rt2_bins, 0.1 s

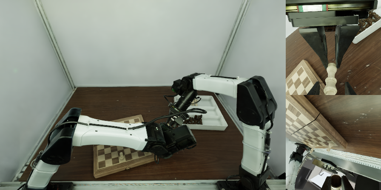R 246 -120 134, -42 56 -71, -42 -82 -40, 17. L 200 -104 151, 82 -23 -53, -48 -78 -40, 35. Camera -177 6 656, 78 0 -63, -1 -100 -1

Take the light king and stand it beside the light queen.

0 128 128 128 128 128 128 250 128 128 128 128 128 128 157
